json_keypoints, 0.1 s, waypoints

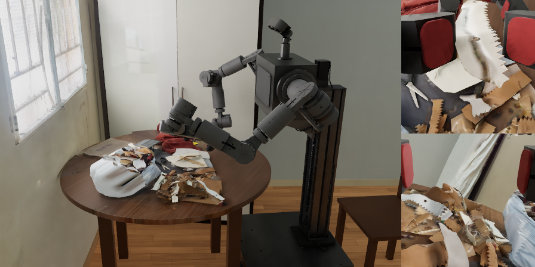R 380 -95 151, 32 94 11, 88 -34 34, 106. L 425 3 224, -21 -88 -42, -94 30 -16, 11. Camera 561 1777 880, -10 -93 -34, -99 10 0
{"right": {"points": [341.2, -207.4, 137.7, 324.5, -73.1, 129.9, 434.9, -116.1, 173.0]}, "left": {"points": [450.7, 108.4, 274.2, 411.0, 7.2, 221.2, 439.6, -2.1, 226.2]}}

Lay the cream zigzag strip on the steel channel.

{"right": {"points": [341.6, -207.7, 137.7, 324.0, -73.6, 130.0, 434.8, -115.7, 172.4]}, "left": {"points": [452.4, 108.1, 277.2, 416.0, 5.7, 225.2, 436.5, -1.0, 228.6]}}
